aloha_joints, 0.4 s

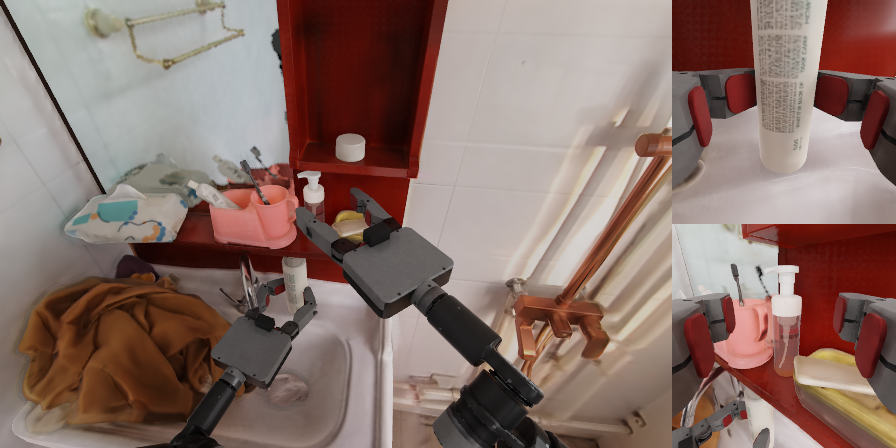R joints -91 105 -148 102 -54 -33 -140, 601 6 126, 85 53 -1, 53 -85 -3, 106. L joints -103 -109 142 -15 -36 -57 23, 642 93 -168, 91 -41 -1, -41 -91 -4, 26. Torso joints 157. Base. Camera 75 -1 505, 78 -1 -63, -1 -100 0
[-1.802, -1.910, 2.476, -0.266, -0.636, -0.998, 0.401, 0.25, -1.588, 1.840, -2.577, 1.776, -0.948, -0.570, -2.449, 1.00, 0.157, 0.000, 0.000, 0.000]

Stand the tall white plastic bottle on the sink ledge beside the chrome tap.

[-1.827, -1.915, 2.472, -0.271, -0.651, -0.977, 0.401, 0.02, -1.556, 1.837, -2.605, 1.806, -0.916, -0.629, -2.463, 1.00, 0.142, 0.000, 0.000, 0.000]
